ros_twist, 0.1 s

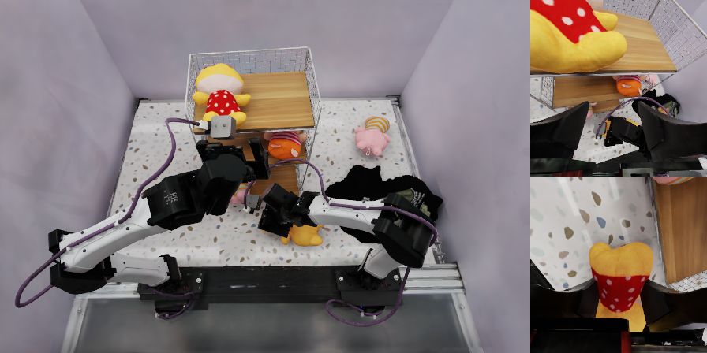R 184 -33 47, 24 38 -90, 95 -26 14, 62. L 226 51 395, 93 -25 -28, -16 -94 30, 88. Camera -150 6 980, 47 0 -88, -1 -100 -1

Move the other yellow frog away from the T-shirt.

right_twist: {linear: {x: 0.002, y: 0.002, z: -0.022}, angular: {x: 0.00, y: 0.00, z: 0.00}}
right_gripper: {position: 0.022}
left_twist: {linear: {x: 0.000, y: 0.000, z: 0.000}, angular: {x: 0.00, y: 0.00, z: 0.00}}
left_gripper: {position: 0.088}
